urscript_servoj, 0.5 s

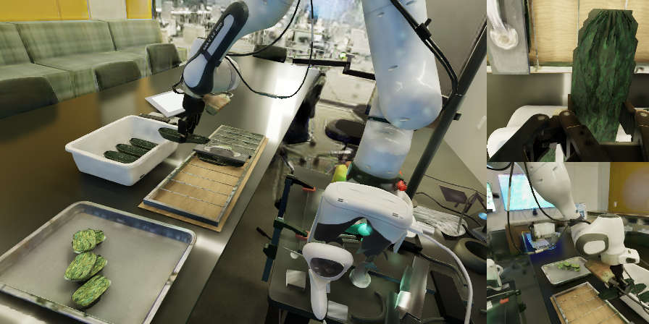R joints 2 28 -7 -123 14 161 -22, 610 -53 147, 19 1 -98, -10 99 -1, 45. Camera 123 716 586, 28 -82 -50, -92 -38 12
servoj([0.0422, 0.4859, -0.1164, -2.1484, 0.2474, 2.8116, -0.3845])
rq_move(124)

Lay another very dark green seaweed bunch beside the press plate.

servoj([-0.1276, 0.4077, -0.0128, -2.3906, 0.3495, 2.9848, -0.5884])
rq_move(241)
